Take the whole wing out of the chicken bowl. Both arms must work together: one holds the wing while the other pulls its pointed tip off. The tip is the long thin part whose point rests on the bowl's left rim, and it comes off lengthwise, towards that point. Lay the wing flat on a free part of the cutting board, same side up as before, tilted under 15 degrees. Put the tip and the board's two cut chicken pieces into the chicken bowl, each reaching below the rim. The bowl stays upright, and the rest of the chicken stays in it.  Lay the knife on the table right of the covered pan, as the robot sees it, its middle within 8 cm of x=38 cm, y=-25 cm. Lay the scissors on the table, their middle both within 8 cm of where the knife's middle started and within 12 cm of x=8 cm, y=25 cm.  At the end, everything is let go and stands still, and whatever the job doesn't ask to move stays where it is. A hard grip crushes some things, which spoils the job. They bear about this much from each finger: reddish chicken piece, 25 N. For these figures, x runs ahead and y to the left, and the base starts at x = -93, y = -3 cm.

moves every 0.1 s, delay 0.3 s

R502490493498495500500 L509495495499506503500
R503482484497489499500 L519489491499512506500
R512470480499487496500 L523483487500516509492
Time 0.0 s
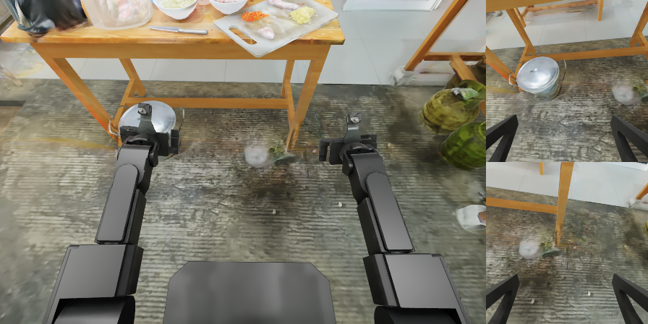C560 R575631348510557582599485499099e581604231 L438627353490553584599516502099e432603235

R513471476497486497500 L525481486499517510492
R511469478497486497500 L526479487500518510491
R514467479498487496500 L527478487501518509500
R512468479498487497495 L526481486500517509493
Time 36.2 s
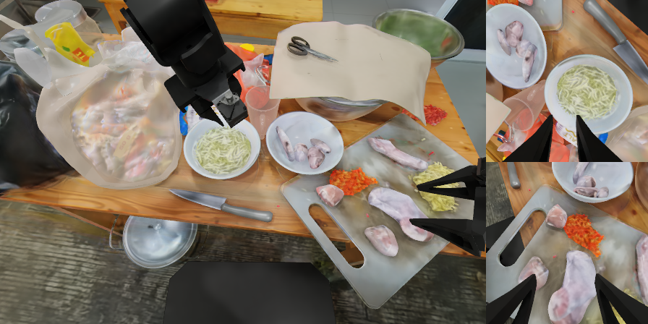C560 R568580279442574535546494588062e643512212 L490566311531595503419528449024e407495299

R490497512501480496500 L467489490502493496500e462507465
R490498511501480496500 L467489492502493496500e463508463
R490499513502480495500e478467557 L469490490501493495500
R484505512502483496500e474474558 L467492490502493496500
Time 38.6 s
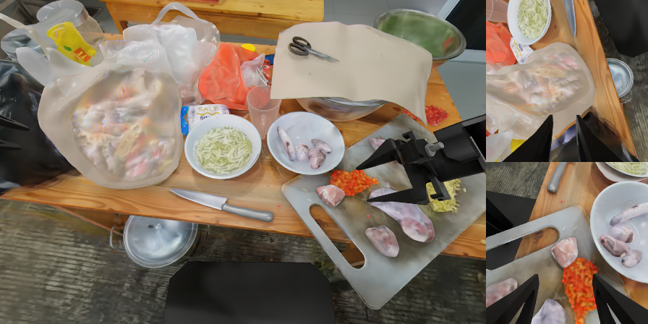C560 R552584289437577502489488599057e628489268 L423554293543586529458547422024e363503220

L488493503502496499500
L489494504502496500500
L492495504502497500500
L495495505
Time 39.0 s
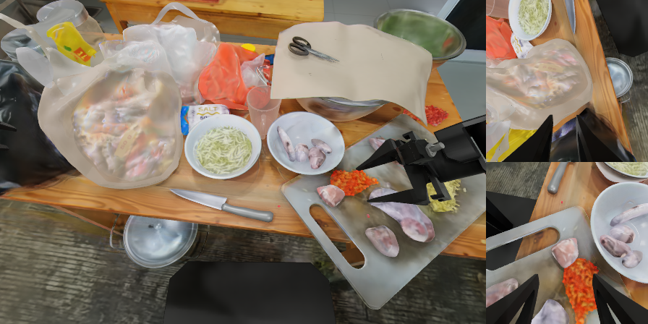C560 R551584288436577502489488599057e628488268 L420554292543585530460547421024e363504217

L495495505
L495495504
L495495505
L496496503
L498498502
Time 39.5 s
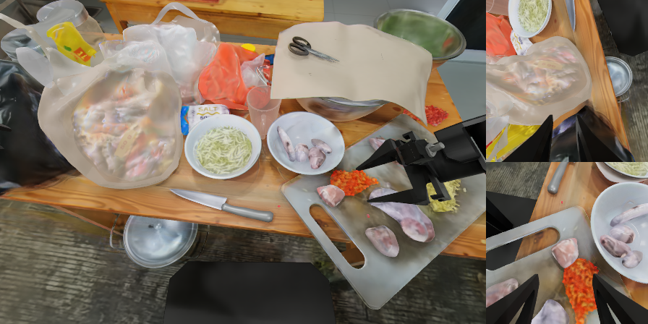C560 R551584288436577502489488599057e628488268 L419553292542585531461548421024e363504216

hold
hold
hold
hold
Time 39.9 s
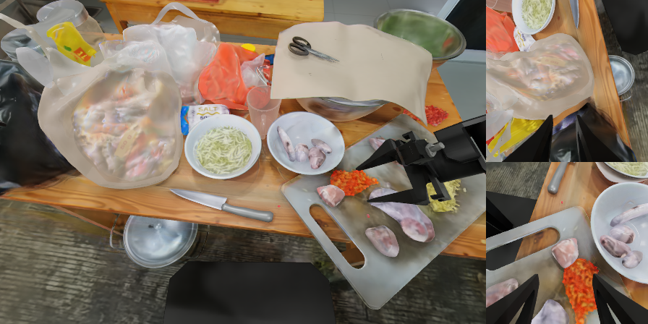C560 R551584288436577502489488599057e628489269 L418552293542585532463549421024e363504215

R493509500
R487517499
R482525493
R480523496498500500500
R483518497e477510530
R487515499e477505526
R494514497
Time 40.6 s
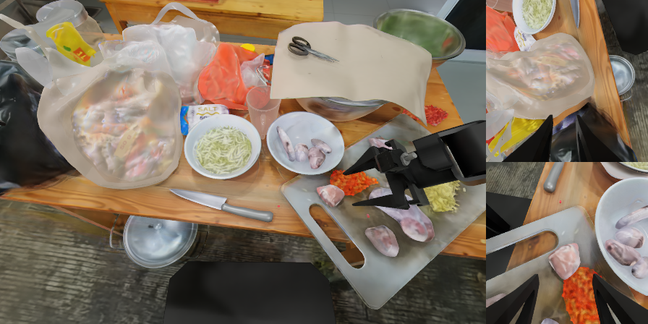C560 R547591289437577503490488599057e623492276 L418552294542585533463549421024e363504215

R495512498
R498509498499501500495
R499505500500500500495e492500507
R501503501500500500495e494498505
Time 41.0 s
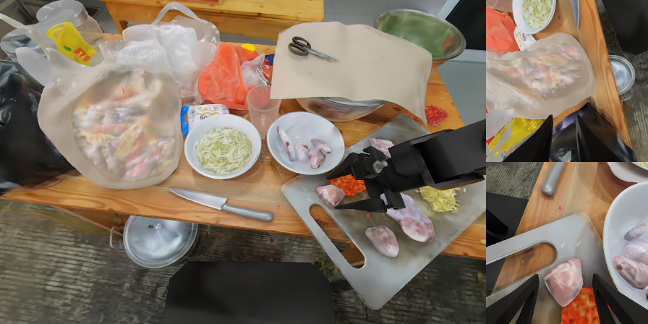C560 R541595288436577502489488599057e616494285 L418552294542585533463549421024e363504215

R503503500499500499495
R502501503500501500495
R502501503500501499495
R502501503500501500495
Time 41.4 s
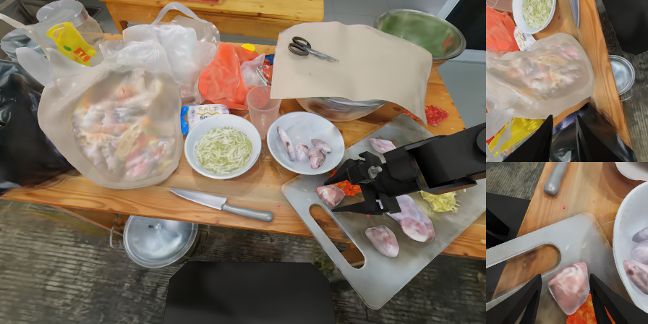C560 R540597287436577502489489599049e614495287 L418552294542585533463549421024e363504215

R501501503501501500495
R501501503501501500495
R501501501500500500495
R501501500500500500495
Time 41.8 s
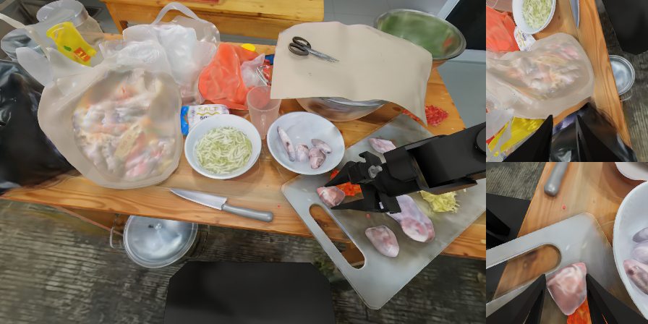C560 R540597288436577501489489599041e614495287 L418552294542585533463549421024e363504215

R500501501500500500495
R500500500500500500495
R500501500500500500495
R500500500500500500495
